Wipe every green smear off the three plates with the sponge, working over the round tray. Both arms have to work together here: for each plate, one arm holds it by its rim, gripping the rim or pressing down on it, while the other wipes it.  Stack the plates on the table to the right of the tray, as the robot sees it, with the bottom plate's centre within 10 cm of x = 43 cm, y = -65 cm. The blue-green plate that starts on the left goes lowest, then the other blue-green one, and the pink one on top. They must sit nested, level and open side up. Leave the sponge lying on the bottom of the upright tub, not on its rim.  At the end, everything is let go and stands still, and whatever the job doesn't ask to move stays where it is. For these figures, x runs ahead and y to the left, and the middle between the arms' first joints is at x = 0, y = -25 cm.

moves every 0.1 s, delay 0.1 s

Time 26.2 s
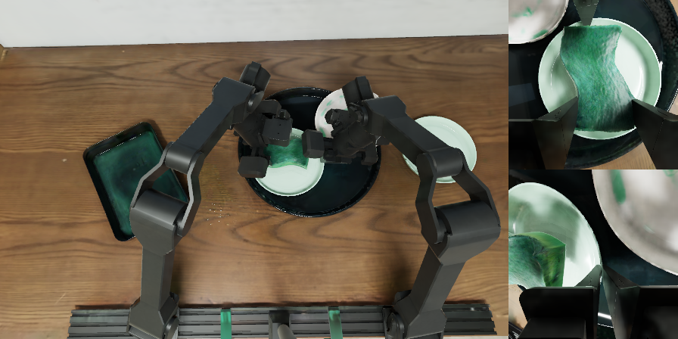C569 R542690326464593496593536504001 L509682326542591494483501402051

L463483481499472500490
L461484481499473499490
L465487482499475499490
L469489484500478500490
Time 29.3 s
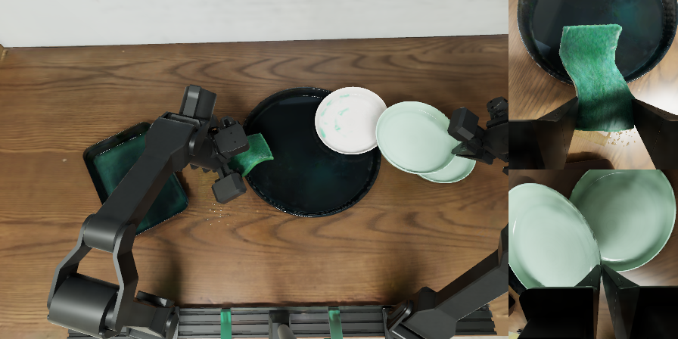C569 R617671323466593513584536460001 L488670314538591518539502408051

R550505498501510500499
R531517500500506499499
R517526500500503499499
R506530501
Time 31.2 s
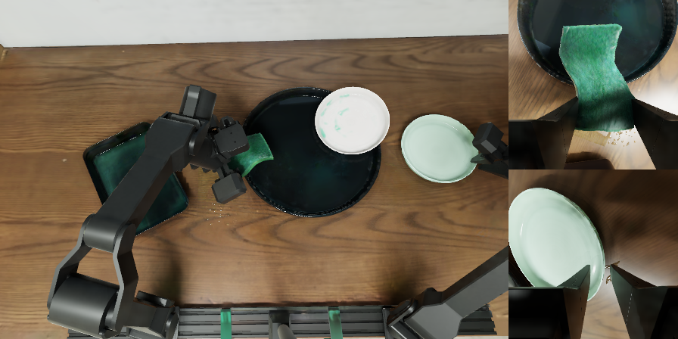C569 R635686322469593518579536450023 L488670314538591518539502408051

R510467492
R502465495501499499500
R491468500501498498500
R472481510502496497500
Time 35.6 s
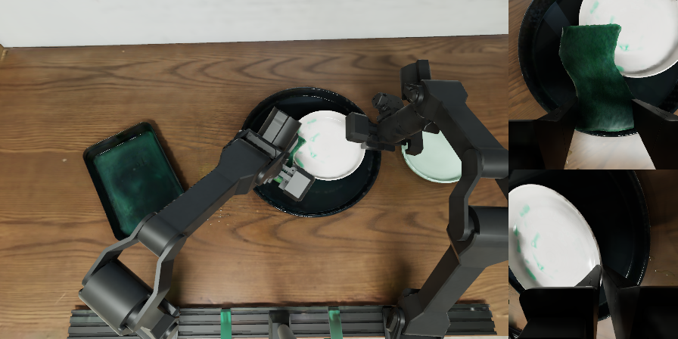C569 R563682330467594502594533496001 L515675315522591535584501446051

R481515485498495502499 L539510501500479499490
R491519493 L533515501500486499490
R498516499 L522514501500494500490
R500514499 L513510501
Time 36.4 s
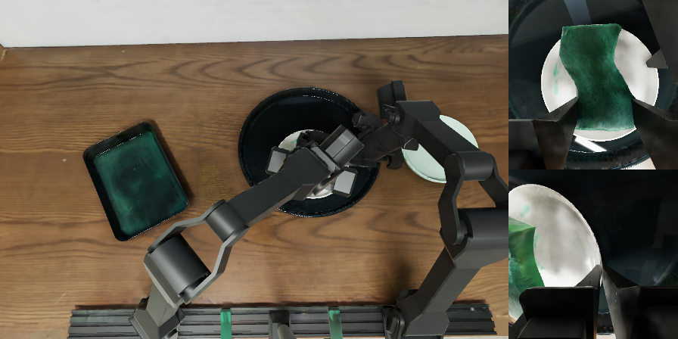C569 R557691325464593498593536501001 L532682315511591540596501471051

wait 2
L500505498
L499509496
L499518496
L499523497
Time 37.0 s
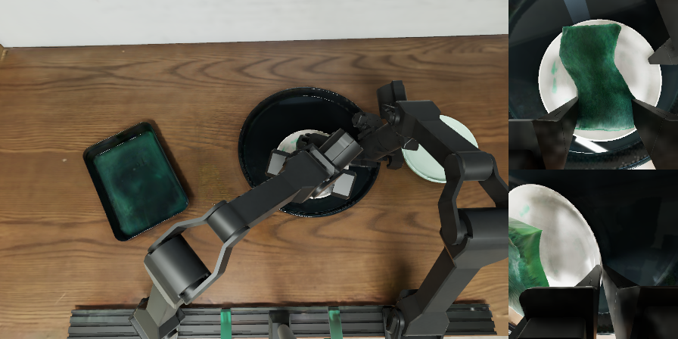C569 R557691325464593498593536501001 L532684314511591540596501471051

L500522499
L500518500
L499510497500502500490
L497507492500505500490
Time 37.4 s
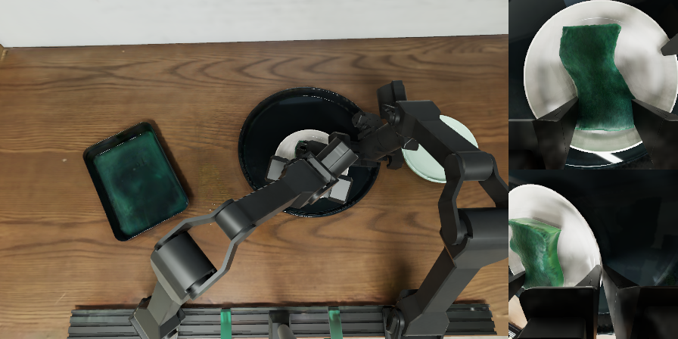C569 R557691325464593498593536501001 L532691314512590541596501471051

L492505500500507501490
L485505509499508501490
L490504516499509501490
L496504520500510502490
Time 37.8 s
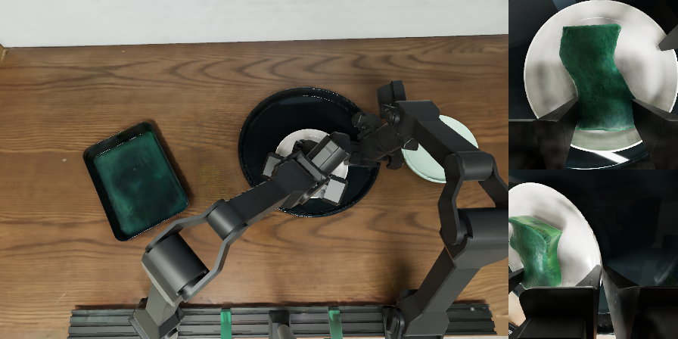C569 R556691325464593498593536501001 L530691316517590540592500461051

L503504513500511502490
L505504504499512501490
L502504499499513501490
L500504497499513501490
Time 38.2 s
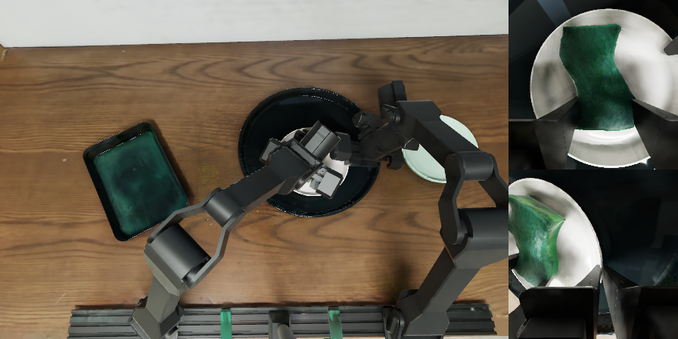C569 R557691325464593498593536500001 L530691320521590538585502448051

L499505489499515501490
L498505483500515501490
L500505481500516501490
L502505481499516501490
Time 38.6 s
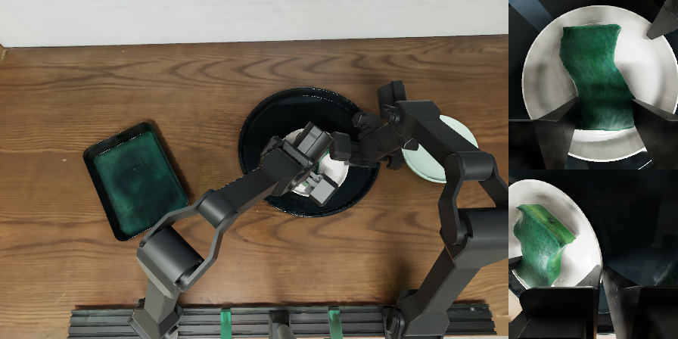C569 R557691325464593498593536500001 L530691317528590534573503432051

L498505491499517501490
L494504500499517501490
L487504506499517501490
L483504510499517502490
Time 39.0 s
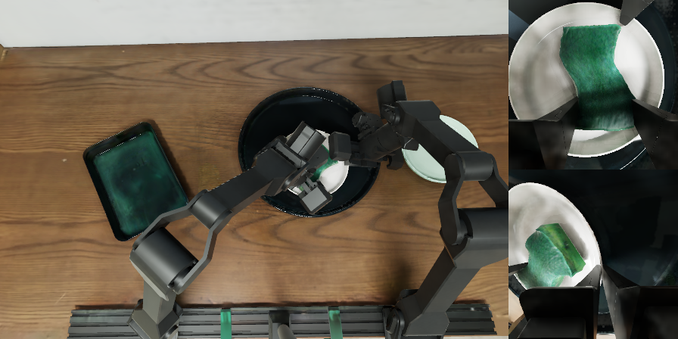C569 R557691325464593498593536501001 L530691315536590525555501416051

L485504516500517502490
L491504520500517502490
L502504521500517501490
L509503519500517502490
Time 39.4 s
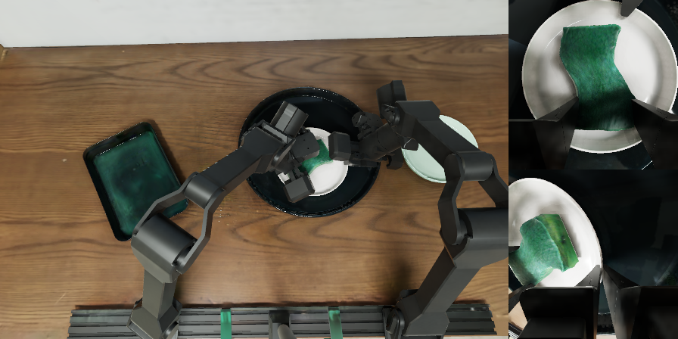C569 R556691325464593498593536501001 L526691322541590516534502406051

L513504506499516502490
L515504494499516501490
L511504487500516501490
L506504484499516501490
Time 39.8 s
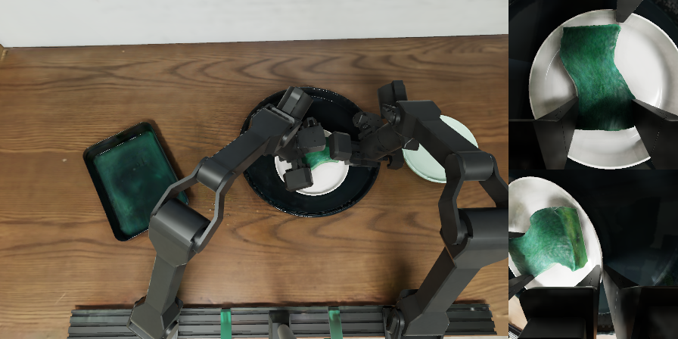C569 R557691325465594498594535500001 L530691325542591508513503401051

L499505481499515501490
L497505480499514501490
L491506483499514501490
L486505490499513501490
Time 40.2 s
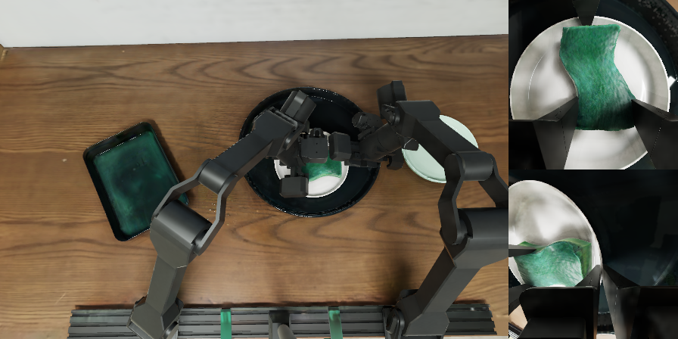C569 R557691324464593497593536500001 L530691319543590500492504400051

L484504502499512501490
L485504514499511501490
L489503519499509501490
L492503519499508502490
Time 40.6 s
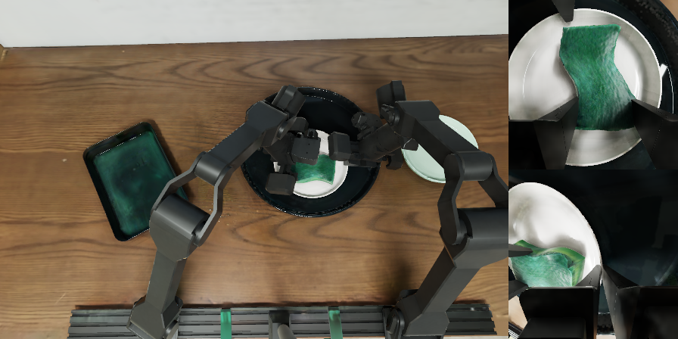C569 R556691325464593498593536501001 L526691320543590491475502403051

L500503517500507502490
L507503515500507501490
L506496507500501501490
L501489500499495501490
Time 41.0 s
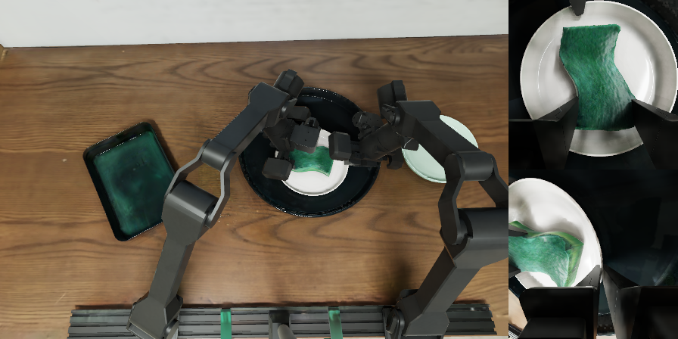C569 R557691325464593498593536501001 L526691327541590487466502406051

L496477494499488500490
L495466493500484499490
L483469488500479499490
L472477484500475499490
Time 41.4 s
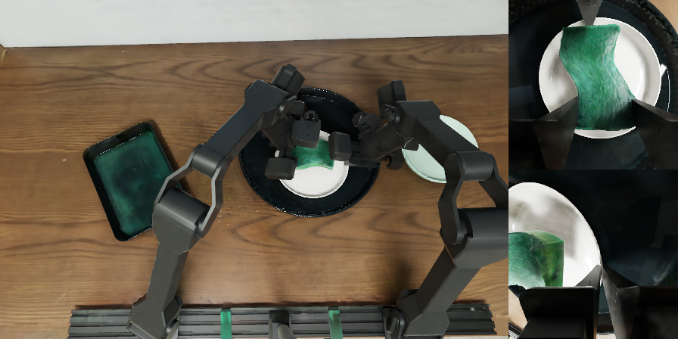C569 R557691325464593498593536500001 L524681325541591494483501401051

L464483481499472500490
L461485480499472500490
L465487482499475499490
L469489484500478499490
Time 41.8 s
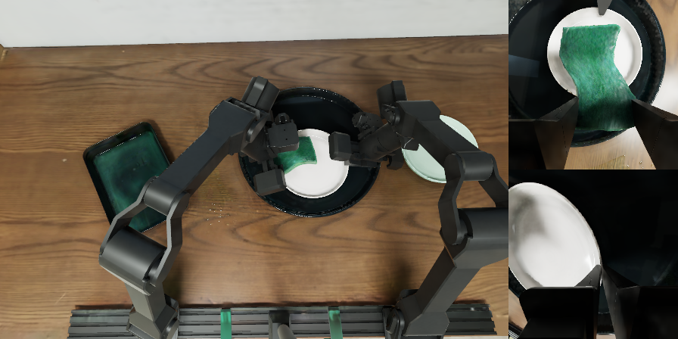C569 R557691325464593498593536500001 L511674317540591509520501402051

L479491489500485500490
L487494493500491500490
L494498497500496500490
L498500498
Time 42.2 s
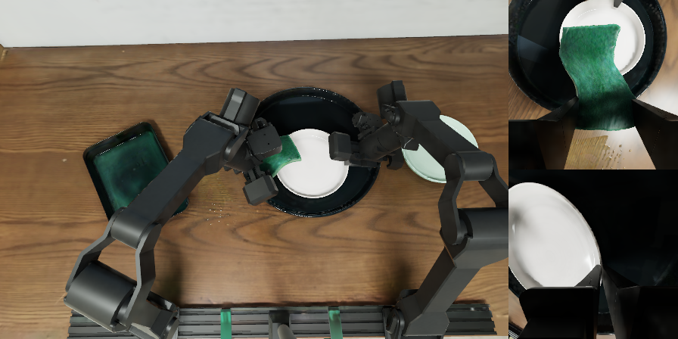C569 R557691325464593498593536500001 L503670313538591517538501408051

hold
hold
hold
R500494500 L496500500500497500490
R500489500 L491500500500494500490
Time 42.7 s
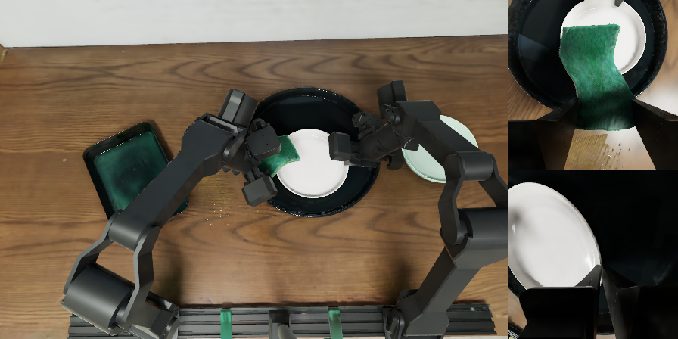C569 R557690325464593498593536501001 L503670313538591518539502408051

R502476500 L481501499499488499490
R503466499 L473501498499482499490
R517471499500504500499 L463501498500476500490
R529482498500507500499 L458501497500472500490
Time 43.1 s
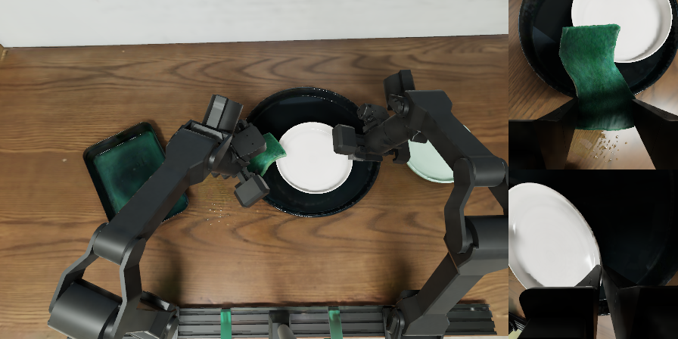C569 R558681325464593498593536500001 L494670312534591524556501417051

R548493498500511500499 L454501498500470500490
R559498498500513500499 L454501497499470499490
R569500497500515500499 L454501497499470499490
R571500496500516500499 L454500497500470500490
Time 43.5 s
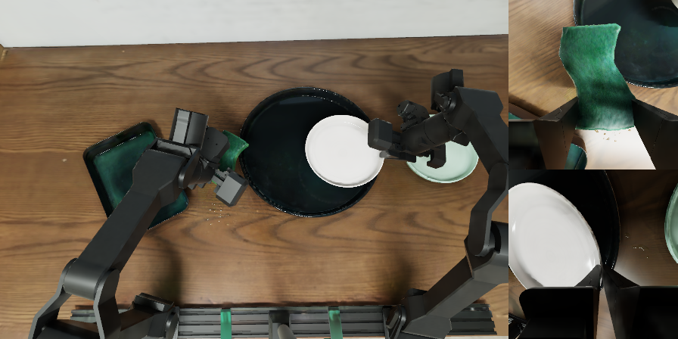C569 R578678324464593504592536485001 L477670311521591536585501447051

R572500496500516500499 L454500497500470500490
R571500497500516500499 L454500496500470500490
R570499497500516500499 L454500496500470499490
R571499497500516500499 L455500496500470499490
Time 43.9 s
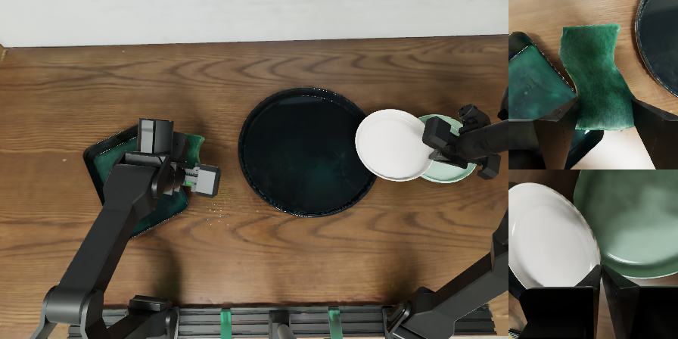C569 R607678323466593512586536465001 L459670310505591542599501486051

R563499497500514500499 L454501496500470500490
R555500497500512500499 L454500496500470500490
R536510499500508500499 L457503496500472500490
R522521500500505500499 L459505496500474500490
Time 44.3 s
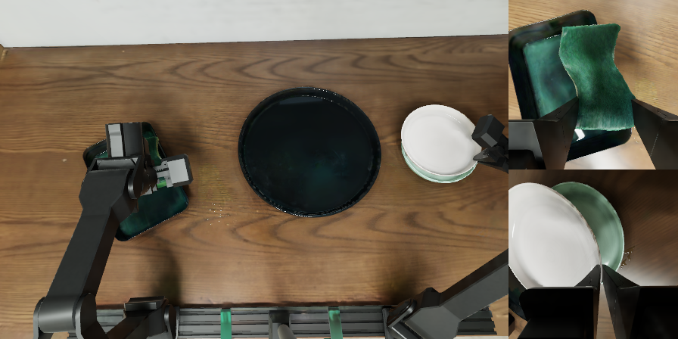C569 R631678322469593518578536449001 L441670308487591540596501527051

R508522500 L473517497500482500490
R503516500 L484527499500489500490
R500508500500500500523 L495531500500496500490
R499504500500500500523 L498529501
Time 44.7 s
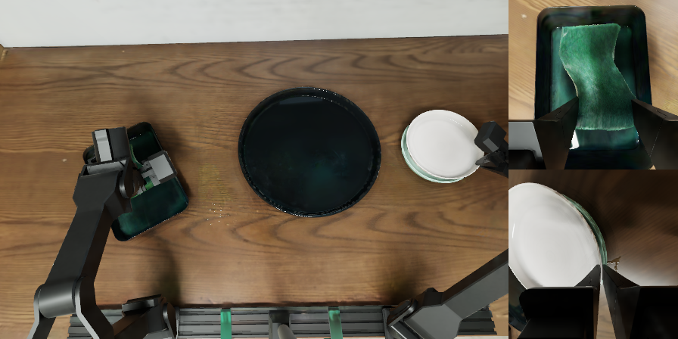C569 R635685322469593519577536447003 L431678307479591536587501548051

R499501500499500500518 L500529500
L500529500
L500522500
L500515500
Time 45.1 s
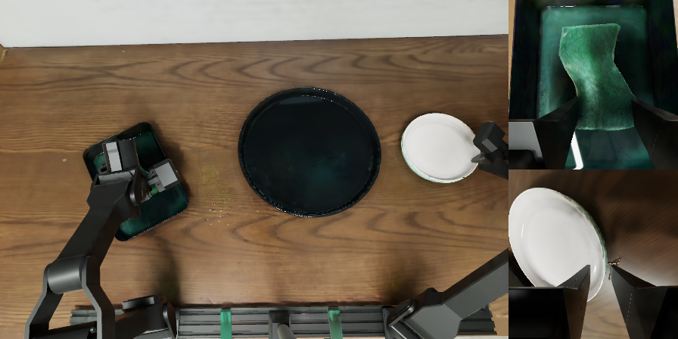C569 R634685322469593519577536447023 L431689307478591536587501549051

L500508500499500499528
L500504500499500499528
L500501500500500500526
L500501499500500500505
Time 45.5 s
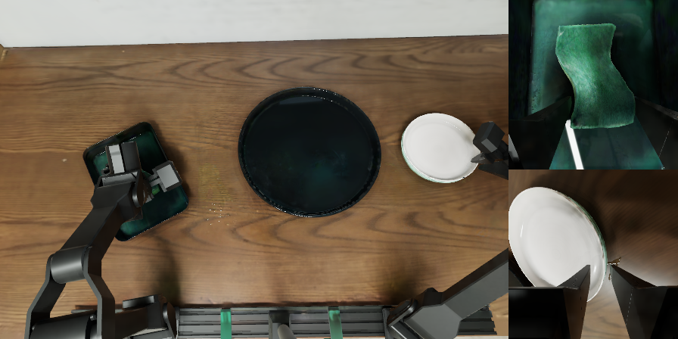C569 R634686322469593519577536447023 L431692307479591536587501549076

hold
hold
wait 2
R502496499 L500496499
R502492498 L501491500
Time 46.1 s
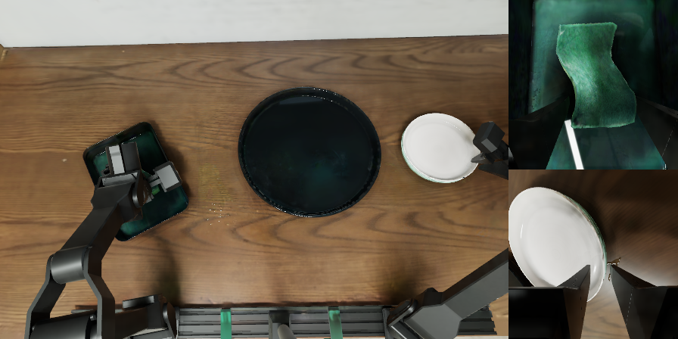C569 R634685322469593519577536447023 L431692307479591536587501549077

R505481495 L501479499
R507472492 L502470498
R502463485 L502459495
R495459479 L503453494
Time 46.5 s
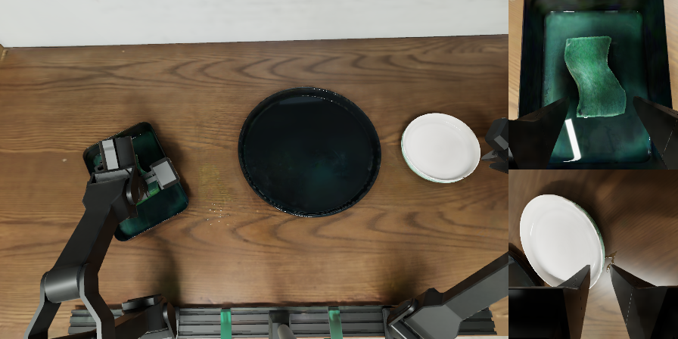C569 R636677319469593519577536447023 L431683306479591536587501549077

R489464478 L502456495
R487472480 L503462496
R490483486 L502475497
R494489491 L501484499
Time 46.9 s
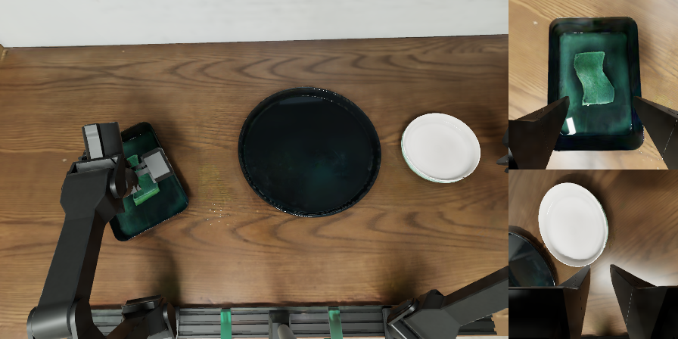C569 R633664312469593519577536447023 L432667304479591536587501548077

R497495495 L500494500
R499499498 L500498500
hold
hold
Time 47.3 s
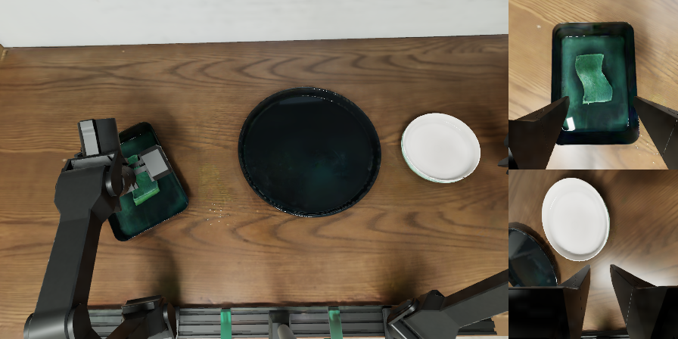C569 R632662310469593519577536447023 L432664304479591536587501548077

hold
hold
hold
hold
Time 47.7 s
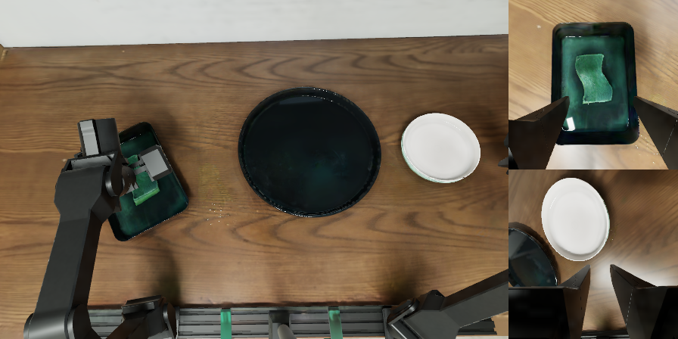C569 R632662310469593519577536447023 L432664304479591536587501549077

hold
hold
hold
hold
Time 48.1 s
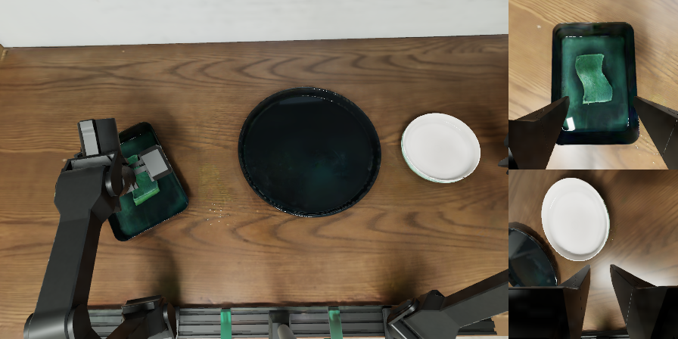C569 R632662310469593519577536447023 L432664304479591536587501549077

hold
hold
hold
hold
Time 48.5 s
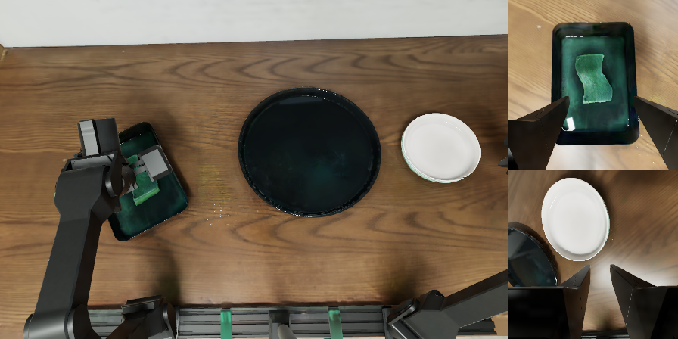C569 R632662310469593519577536447023 L432664304479591536587501549077

done
